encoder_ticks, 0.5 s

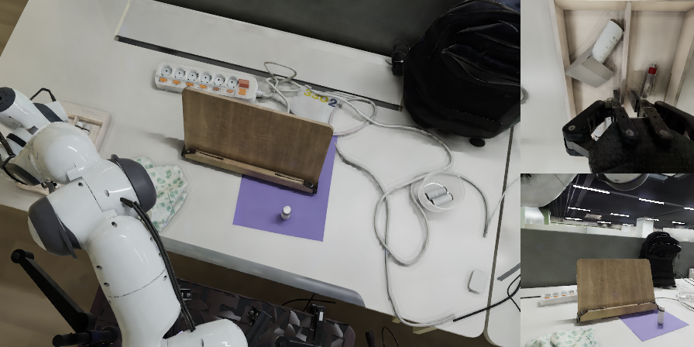R joints 38 57 19 -83 -24 137 66, 423 569 17, 0 0 -100, 0 100 0, 26. Camera 119 -118 1322, 29 8 -96, 26 -97 0
2480,2697,2265,1103,1777,3609,2795,26

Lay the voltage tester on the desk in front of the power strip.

2498,2653,2278,1122,1799,3547,2822,26
